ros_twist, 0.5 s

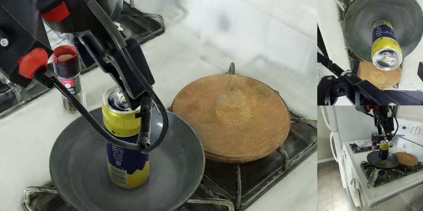R 544 -75 222, 25 -8 -97, 26 97 -1, 88. Camera 234 -371 597, 57 43 -69, 60 -80 0

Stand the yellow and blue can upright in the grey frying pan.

twist: {linear: {x: 0.000, y: 0.000, z: 0.004}, angular: {x: 0.00, y: 0.00, z: 0.00}}
gripper: {position: 0.088}
